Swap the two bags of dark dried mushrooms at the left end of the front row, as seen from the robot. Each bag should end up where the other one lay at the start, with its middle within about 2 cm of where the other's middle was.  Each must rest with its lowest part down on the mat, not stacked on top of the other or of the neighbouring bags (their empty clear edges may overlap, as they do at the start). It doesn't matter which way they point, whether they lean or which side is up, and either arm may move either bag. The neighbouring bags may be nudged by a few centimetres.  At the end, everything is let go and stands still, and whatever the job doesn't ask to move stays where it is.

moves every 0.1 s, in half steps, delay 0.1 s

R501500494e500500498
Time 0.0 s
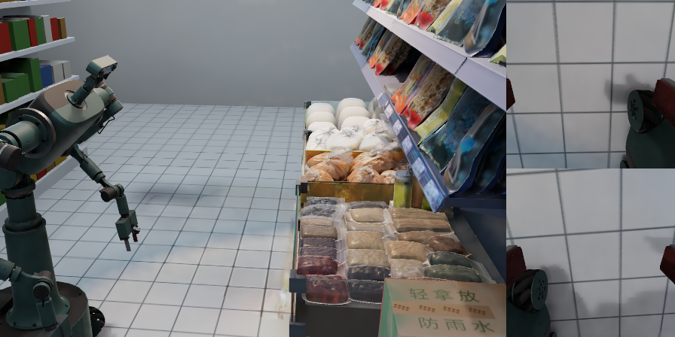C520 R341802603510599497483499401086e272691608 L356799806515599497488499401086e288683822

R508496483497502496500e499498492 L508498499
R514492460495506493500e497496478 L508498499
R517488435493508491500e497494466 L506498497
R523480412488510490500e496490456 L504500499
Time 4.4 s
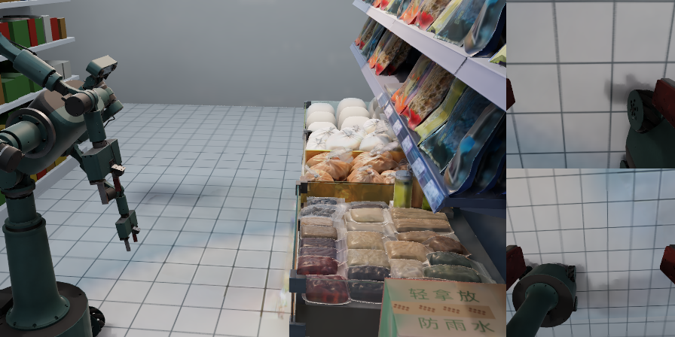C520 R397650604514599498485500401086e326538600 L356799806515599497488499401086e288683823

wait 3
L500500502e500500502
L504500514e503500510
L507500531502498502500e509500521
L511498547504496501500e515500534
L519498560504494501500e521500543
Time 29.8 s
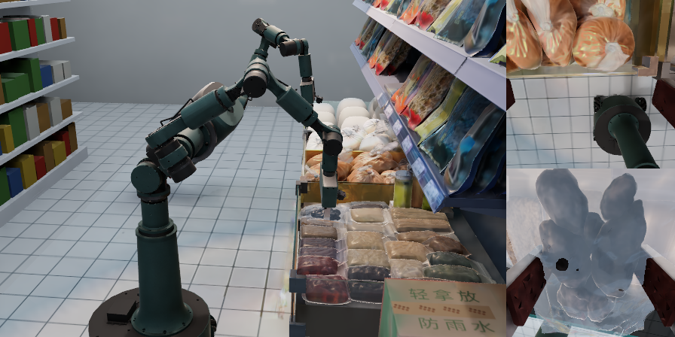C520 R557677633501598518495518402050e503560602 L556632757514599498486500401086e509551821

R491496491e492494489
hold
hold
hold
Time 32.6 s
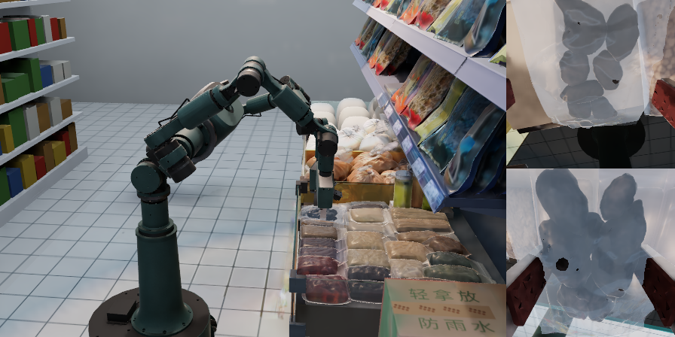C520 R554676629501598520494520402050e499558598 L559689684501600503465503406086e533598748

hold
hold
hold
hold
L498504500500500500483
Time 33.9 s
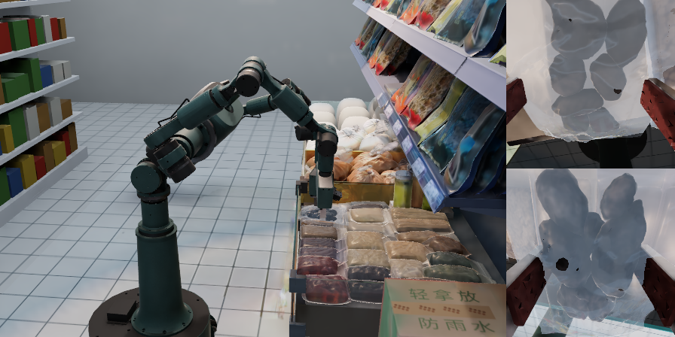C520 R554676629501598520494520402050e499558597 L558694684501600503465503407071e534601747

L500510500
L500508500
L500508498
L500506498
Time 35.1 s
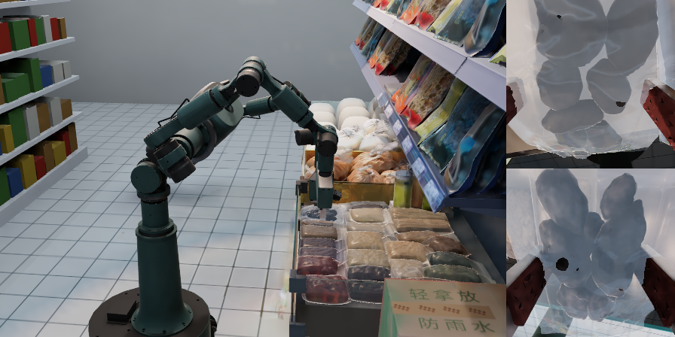C520 R554676629501598520494520402050e499558597 L558698684501600503465503407071e534603746

L500504500
L500506500
L500506500
hold
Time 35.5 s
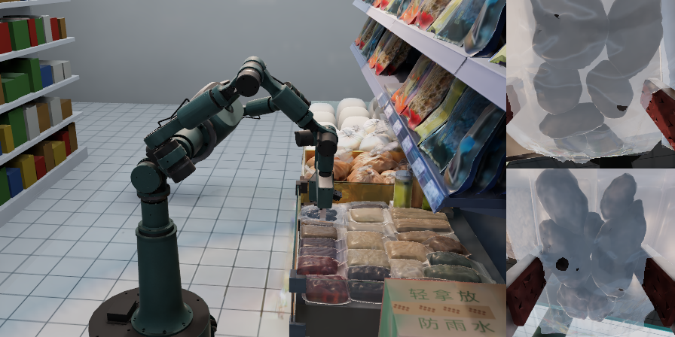C520 R554676629501598520494520402050e499558597 L558699684501600503465503407071e534604746

hold
hold
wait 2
L500500500500500500462
L500500500500500500462
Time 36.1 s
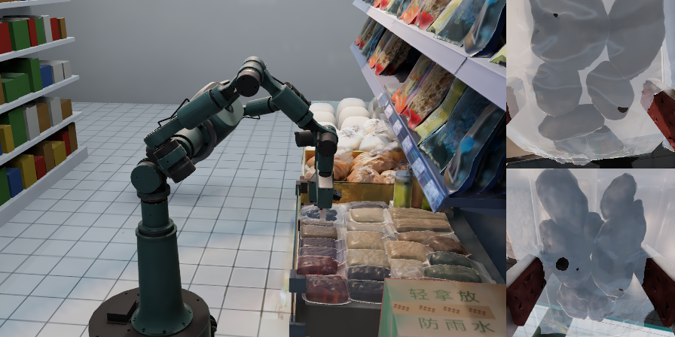C520 R554676629501598520494520402050e499558597 L558699684501600503465503406071e534604746

L500500500500500500476
L500500500500500500481
L500500500500500500481
L500500500500500500481
L503490506
L503480510504498499490
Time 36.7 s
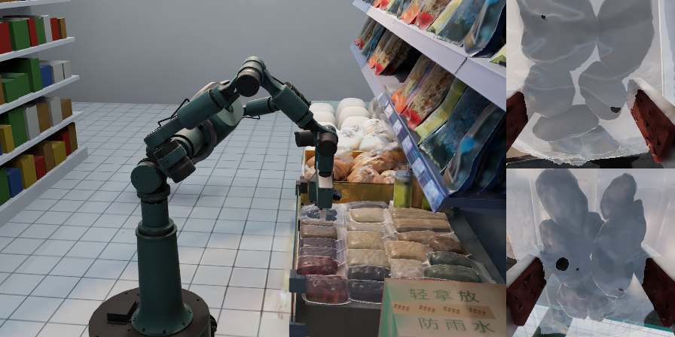C520 R554676629501598520494520402050e499558597 L558699684501600503465503407053e534604746

L503478510
L506482515504498497490
L508488523506496497490
L512490525506496497490
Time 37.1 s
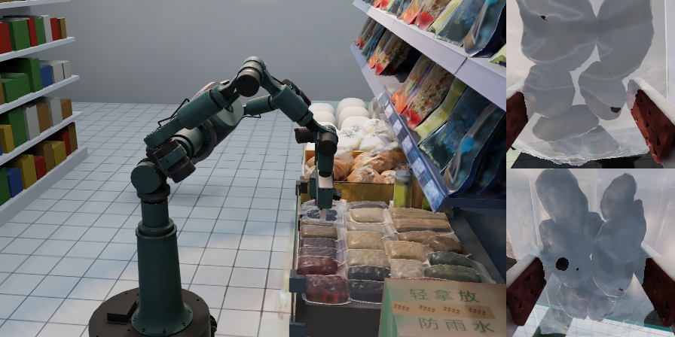C520 R554676629501598520494520402050e499558597 L559696686502600505466506406053e534601747

L509494517
L507496517504498499490
L509496521506496499490
L509498521506496497490
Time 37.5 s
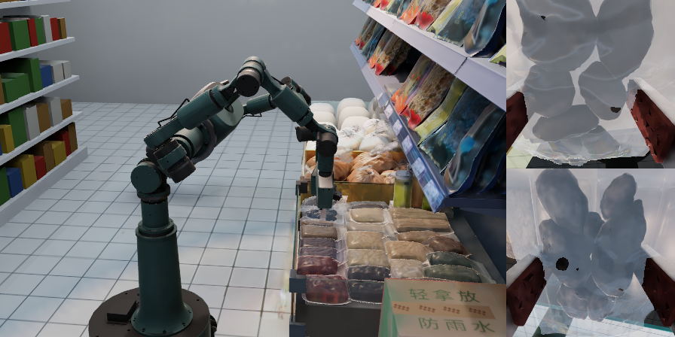C520 R554676629501598520494520402049e499558597 L561695691503599510468510406053e535599748

L507500519506496497490
L506498515
L506500513504498499490
L506502513
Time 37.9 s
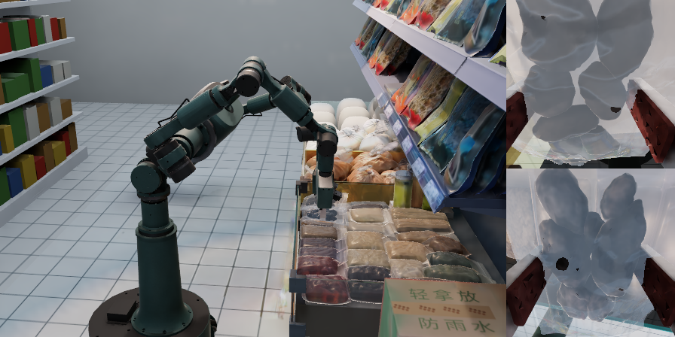C520 R554676629501598520494520402049e499558597 L562694695504599514471514405053e535598749

L504504514504498499490
L504504512
L503502510502498498490
L503502510
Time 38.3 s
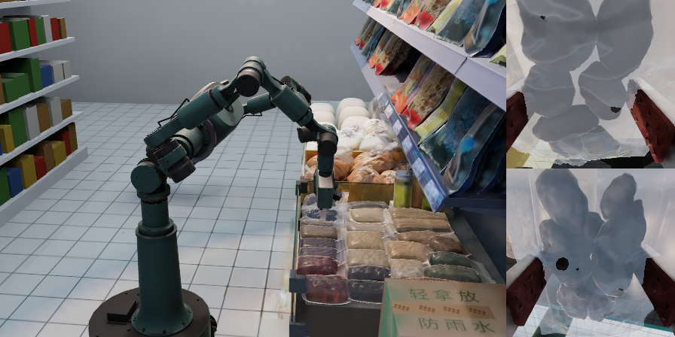C520 R554676629501598520494520402049e499558597 L563695697504599516472516405052e535598749

L505502507502500500490
L505500505
L501504504
L501506504
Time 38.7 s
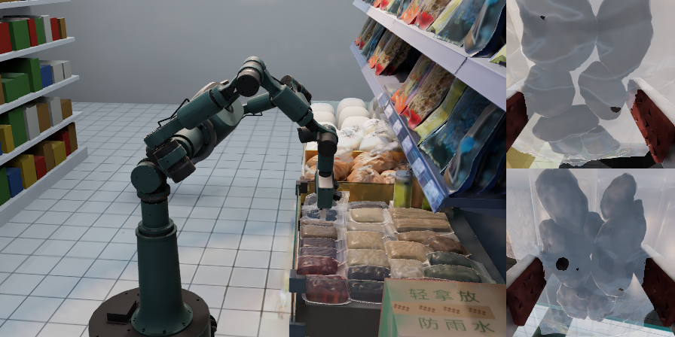C520 R554676629501598520494520402049e499558597 L564695699505598517473518405052e535598750

L503506504502498500490
L502504502
L500504502
L500504502
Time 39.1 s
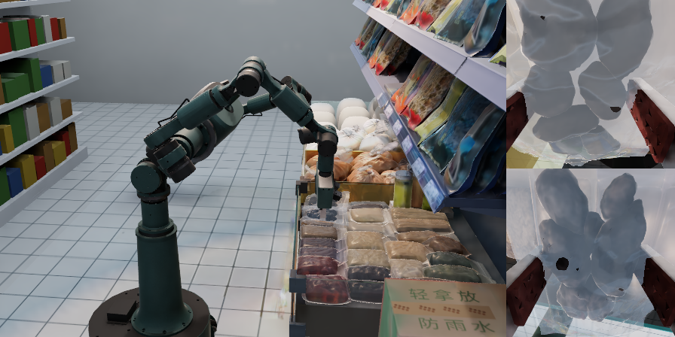C520 R554676629501598520494520402049e499558597 L565696700505598518474519405052e535598750

L500504502
L500504502
L500504502
L500504502
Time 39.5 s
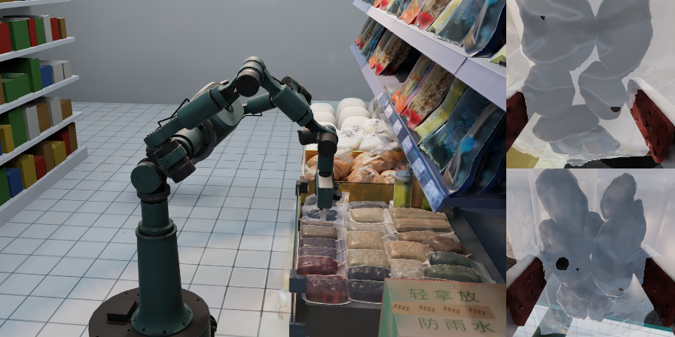C520 R554676629501598520494520402049e499558597 L564697701505598519474519405052e535599750

L502504502
L502506502
L500506502
L500504502
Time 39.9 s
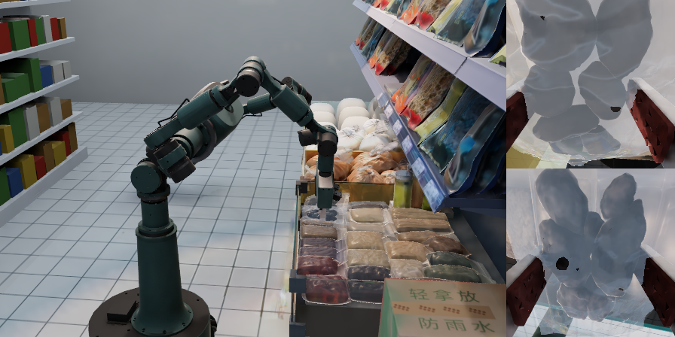C520 R554676629501598520494520402049e499558597 L565698701505598519474519405052e536599750

hold
hold
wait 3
L500500500500500500519
L500500500500500500519
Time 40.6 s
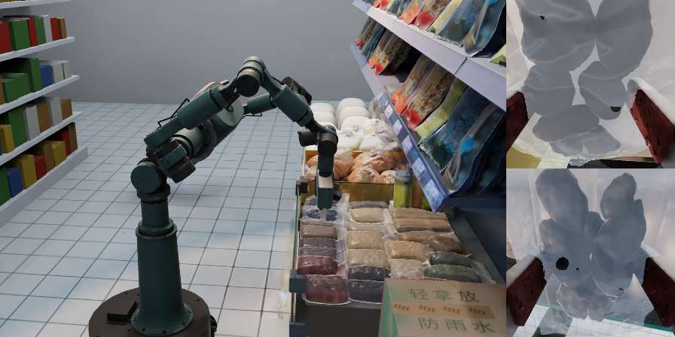C520 R554676629501598520494520402049e499558597 L565698701505598519474519405056e536599750

L500500500500500500510
hold
hold
hold
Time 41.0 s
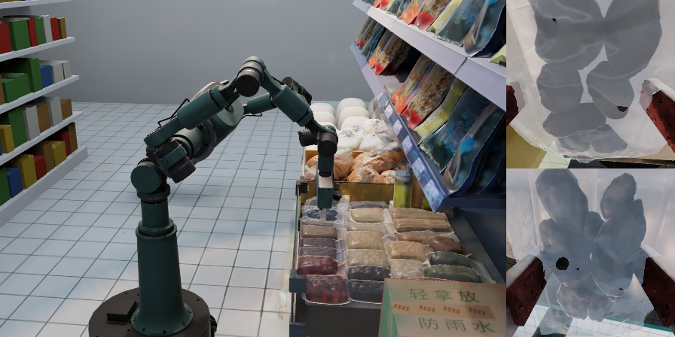C520 R554676629501598520494520402049e499558597 L565698701505598518474519405070e536599750

hold
hold
hold
hold
L506448499e497474509
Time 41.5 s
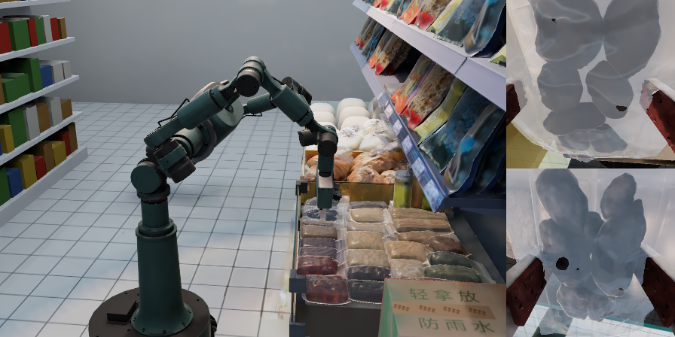C520 R554676629501598520494520402049e499558597 L565698701505598518474519405070e536598750

L504350499e485426520
L498330500e482418525
L500412500e488456514
L500484500
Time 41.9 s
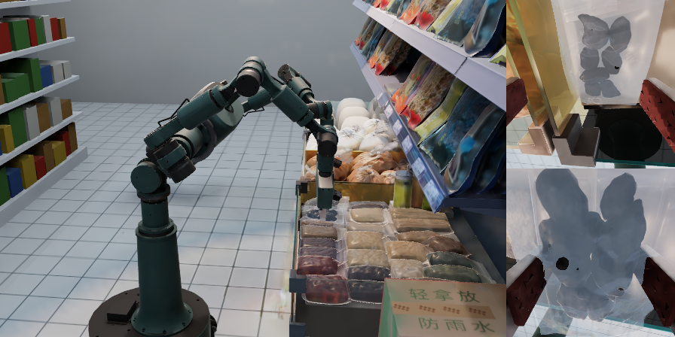C520 R554676629501598520494520402049e499558597 L565674701505598518474519405070e534588753

hold
hold
hold
L503494506e501494508
L508480523498496498500e506476527
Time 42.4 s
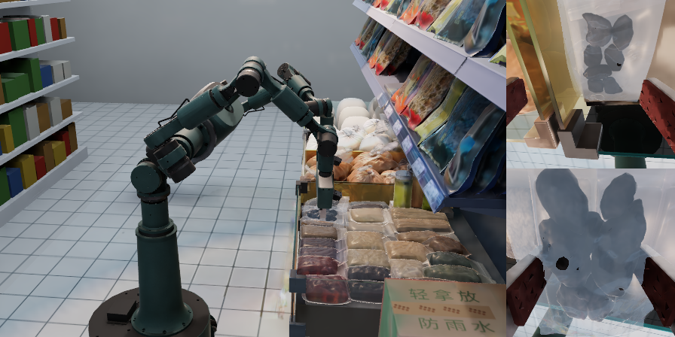C520 R554676629501598520494520402049e499558597 L565673702505598519474519405070e533586755

L511464545496492499500e510456555
L510448565494490499500e510442579
L504436578490488498500e503430603
L494430584488488498500e493426616
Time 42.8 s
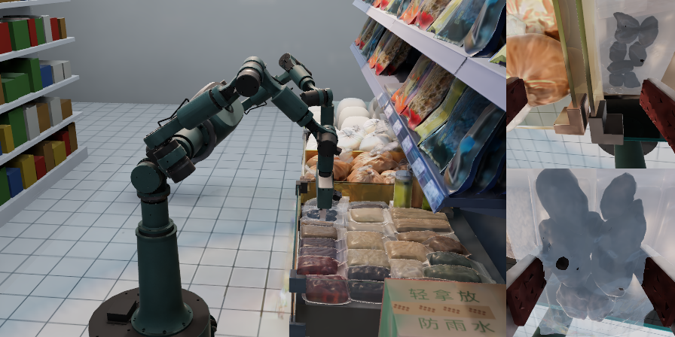C520 R554676628501598520494520402049e499558597 L566665713505599516479516404070e535577767

L482430584486490498500e484432622
L469436579485492496500e474442623
L462442572485492496500e469452616
L464454558485494496500e468466598
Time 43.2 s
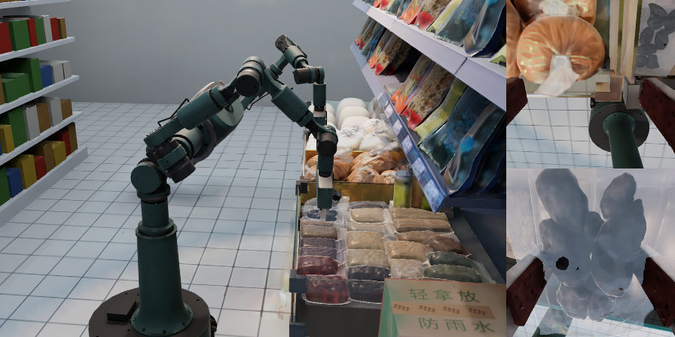C520 R554676629501598520494520402049e499558597 L561652731505600506486507401070e531564791

L472468543490496498500e473480575
L481482523e484490541
L493492507e492496517
hold
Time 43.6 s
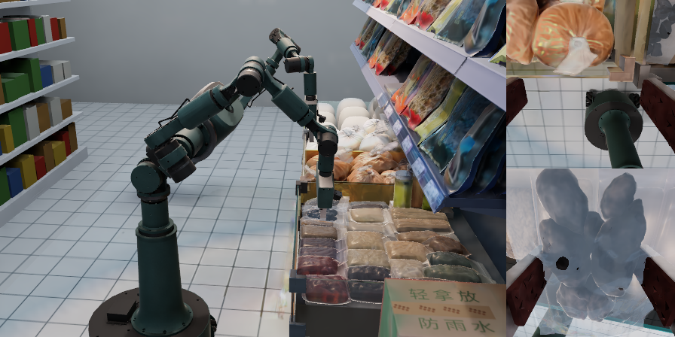C520 R554676629501598520494520402049e499558598 L555646739507600500489501401070e526560806

hold
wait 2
R509506517e508506513
R527520563498502500490e528522555
R540536622496502499490e541542601
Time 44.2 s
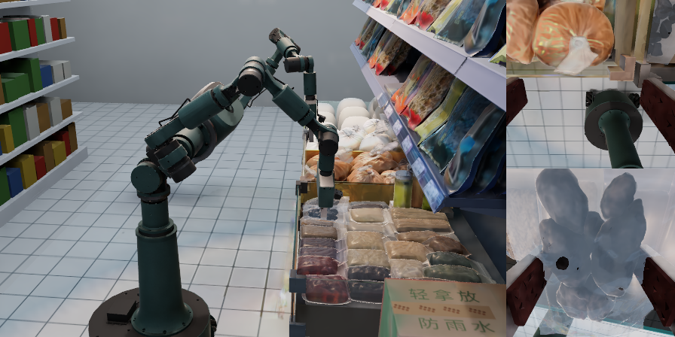C520 R556676632501598520494520402049e501559602 L555646739507600500489501401070e526560806

R530550675e542558629
R507554703e531568635
R487544690504496501490e514560615
R479530631506496501490e503542576
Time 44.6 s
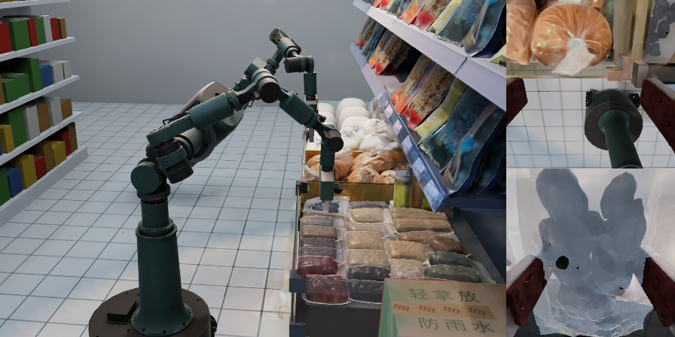C520 R560686669502598519493519402049e507570624 L555646738507600500489501401070e527560805

R490512552e500516530
R497502508
hold
hold
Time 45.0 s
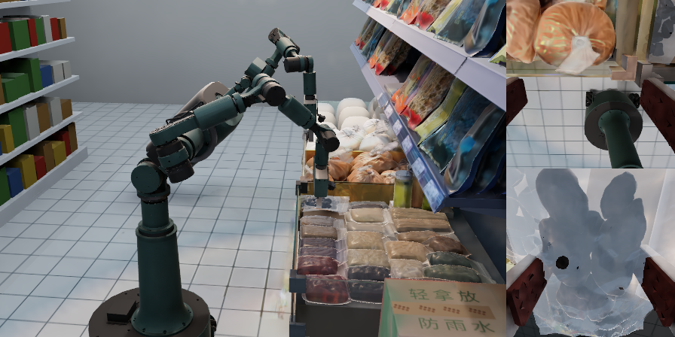C520 R557689683500598521495521402049e508575634 L555646740507600500490501401070e526560807

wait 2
R500508498
R499516496
R499514496
R500512498
R500512498
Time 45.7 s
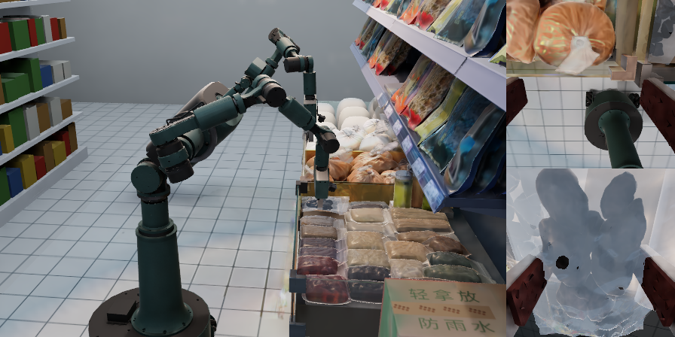C520 R558691682502598521495522402049e509575634 L555646740507600500490501401070e526560807

R500512498
R500512500
R500510500
R500508498
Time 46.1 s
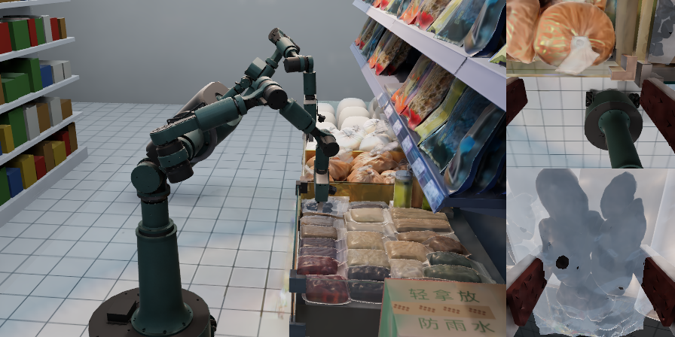C520 R558693682501598522495522403049e510577634 L555646740507600500490501401070e526560807

R500508498
R500508500
R498508500
R500506500
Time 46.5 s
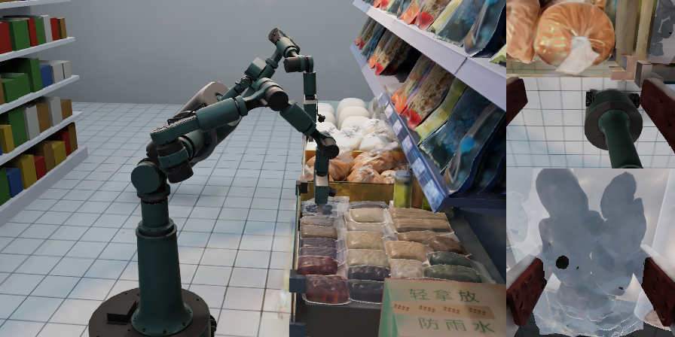C520 R558695682501598521494522403049e510578634 L555646740507600500490501401070e526560807

R500506500
R500504498
R500504498
R500506500
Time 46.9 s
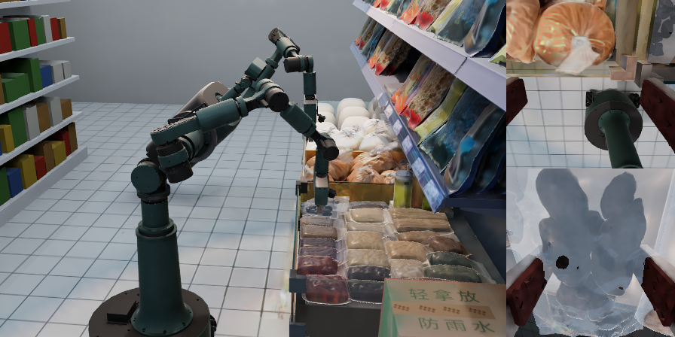C520 R558696682501598521494522403049e511579634 L555646740507600500490501401070e526560807

R500504500
R500504498
R500506500
R500506500
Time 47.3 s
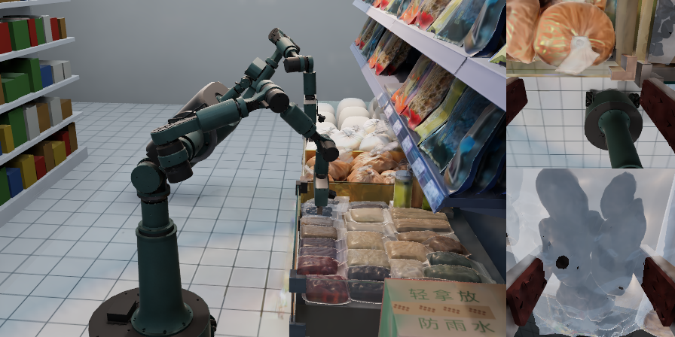C520 R558697681501598521494522403049e511579634 L555646740507600500490501401070e526560807

R498504498
R500504498
hold
hold
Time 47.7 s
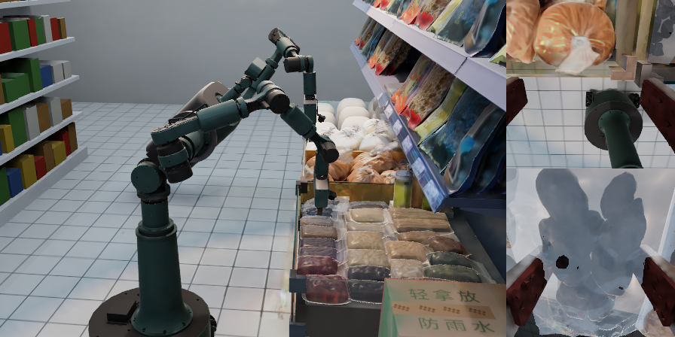C520 R558698681501598522494522403049e512580634 L555646740507600500490501401070e526560807

hold
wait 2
R500500500500500500514
R500500500500500502514
R500500500500500500507
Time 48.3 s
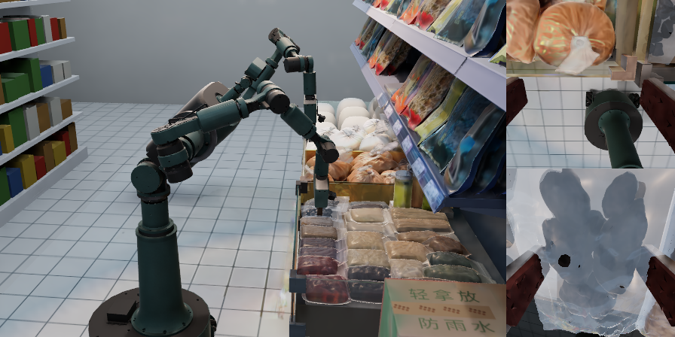C520 R558698682501598522494522403058e512580634 L555646740507600500490501401070e526560807

hold
hold
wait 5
R502468500e490484499
R506398499e467446495
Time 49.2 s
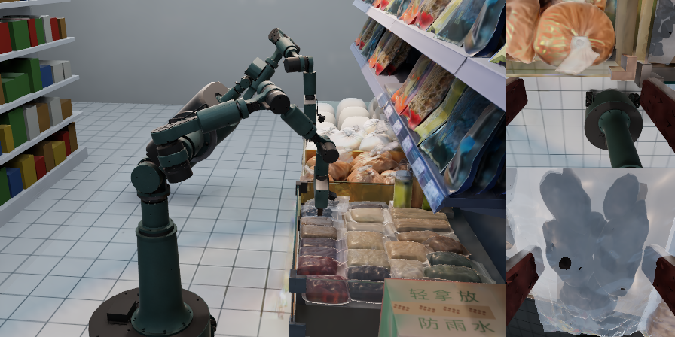C520 R558698681501598521495521402062e511579634 L555646740507600500490501401070e526560807

R502350498e448422491
R498376498e454438492
R498446500e480476499
R500490500
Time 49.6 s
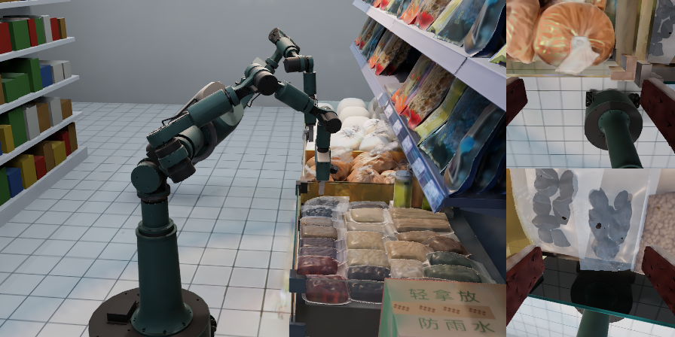C520 R559673682502598522495522403062e503567633 L555646739507600500490501401070e526560806

hold
hold
hold
hold
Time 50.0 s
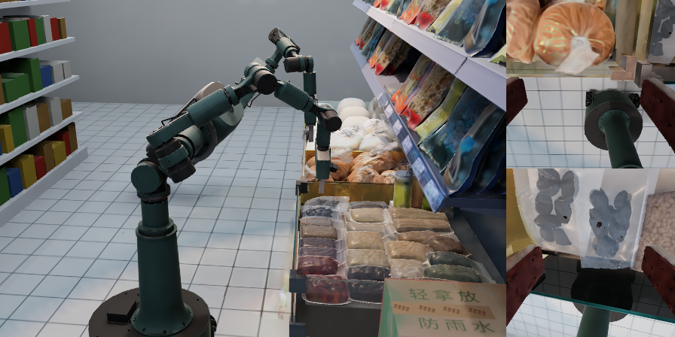C520 R559672682502598522495522403062e502566632 L555646739507600500490501401070e526560806

hold
hold
hold
hold
